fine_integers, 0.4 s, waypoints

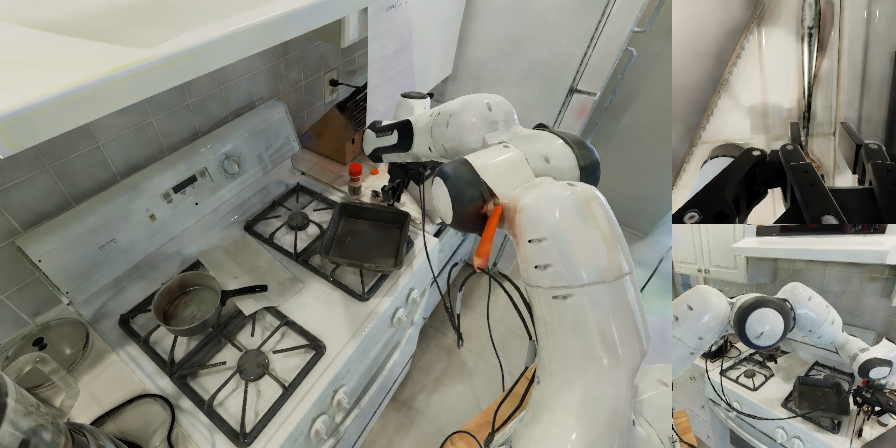R 682 -268 37, 1 4 -100, -26 96 4, 30. Camera 75 339 786, 59 -38 -71, -55 -83 -1
68209,-26772,3731,-4153,30942,616,3014

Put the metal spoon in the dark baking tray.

68416,-27657,1230,-3948,31183,41,2998
